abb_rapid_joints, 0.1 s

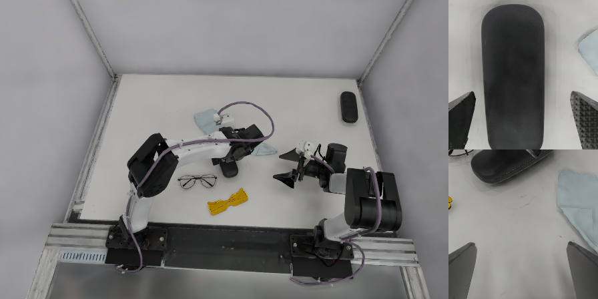R joints -5 86 19 29 -75 -36, 258 -174 80, 31 94 -16, 95 -31 -1, 81. L joints -54 117 86 -44 -37 -69, 314 13 63, 60 22 -77, 35 -94 1, 87. Camera -182 -12 960, 49 4 -87, 5 -100 -2
T_ROB_R: MoveAbsJ [-5.4,85.6,18.9,28.5,-75.3,-36.0], vmax, fine, tool0;
T_ROB_R: g_MoveTo 81.4;
T_ROB_L: MoveAbsJ [-54.0,116.7,85.9,-44.4,-37.5,-69.5], vmax, fine, tool0;
T_ROB_L: g_MoveTo 87.4;

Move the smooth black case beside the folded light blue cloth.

T_ROB_R: MoveAbsJ [-5.4,85.6,18.9,28.5,-75.1,-35.9], vmax, fine, tool0;
T_ROB_R: g_MoveTo 82.2;
T_ROB_L: MoveAbsJ [-53.8,118.2,82.7,-41.5,-38.0,-69.8], vmax, fine, tool0;
T_ROB_L: g_MoveTo 86.2;
